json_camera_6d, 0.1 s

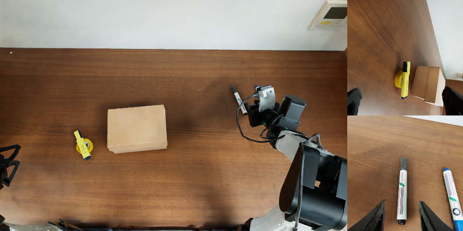R 283 -41 856, -25 -47 85, 96 -26 13, 37. L -480 124 723, 36 -50 79, 42 -66 -62, 85. Camera 835, 1 -43 -90
{"right": {"position": [0.283, -0.041, 0.856], "rotation": [-0.161, -0.845, -0.509, 0.956, -0.262, 0.132], "gripper": 0.037}, "left": {"position": [-0.480, 0.124, 0.723], "rotation": [-0.833, -0.553, 0.028, 0.420, -0.664, -0.618], "gripper": 0.085}}

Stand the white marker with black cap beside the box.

{"right": {"position": [0.282, -0.040, 0.858], "rotation": [-0.161, -0.846, -0.508, 0.956, -0.262, 0.134], "gripper": 0.039}, "left": {"position": [-0.480, 0.124, 0.723], "rotation": [-0.833, -0.553, 0.028, 0.420, -0.663, -0.619], "gripper": 0.085}}
